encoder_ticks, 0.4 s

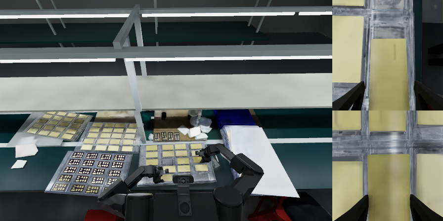R joints -50 47 68 -79 -42 58 40, 406 -226 80, 0 39 -92, 100 1 1, 52. L joints 18 -41 -46 109 41 -40 -61, 268 99 78, 2 -51 -86, -100 -4 0, 65. Camera -118 76 1256, 68 -1 -73, -3 -100 -1
1484,2580,2818,1148,1571,2711,2508,52,2251,1583,1520,3291,2520,1595,1359,65

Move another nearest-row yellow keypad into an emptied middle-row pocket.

1495,2577,2819,1145,1582,2704,2501,46,2247,1587,1519,3278,2507,1588,1375,65
